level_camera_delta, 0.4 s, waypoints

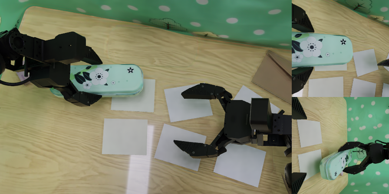R 62 686 163, -91 38 16, 18 3 98, 105. L -115 692 257, 50 86 12, 1 14 -99, 76. Camera 766, 0 96 30, 100 0 0

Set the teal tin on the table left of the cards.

R402531492503469505498 L411522419500492500459
